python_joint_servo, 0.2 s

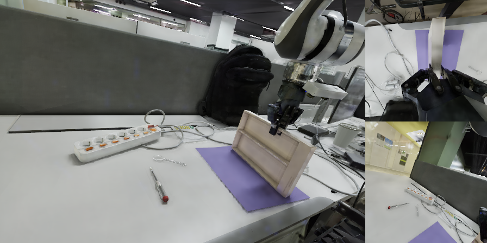R joints -14 3 -16 -144 4 147 -28, 402 -235 171, 0 1 -100, 11 99 1, 26. Camera 77 324 361, 80 -48 -36, -45 -88 18
arm.servo_j([-0.239, 0.061, -0.285, -2.508, 0.073, 2.564, -0.480])
arm.gripper.move(0.026)

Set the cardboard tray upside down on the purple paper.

arm.servo_j([-0.233, 0.043, -0.293, -2.509, 0.048, 2.554, -0.455])
arm.gripper.move(0.000)
